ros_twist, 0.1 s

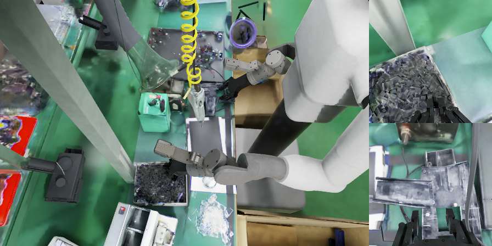R 247 -125 49, 67 4 -74, 7 -100 0, 39. L 442 223 94, 64 -17 -75, -26 -97 0, 7. Camera 364 460 893, 3 -46 -89, -100 -7 0

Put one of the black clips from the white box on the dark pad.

right_twist: {linear: {x: 0.013, y: -0.124, z: 0.022}, angular: {x: -0.04, y: 0.05, z: 0.03}}
right_gripper: {position: 0.040}
left_twist: {linear: {x: -0.093, y: -0.078, z: 0.004}, angular: {x: -0.12, y: -0.28, z: -0.60}}
left_gripper: {position: 0.000}
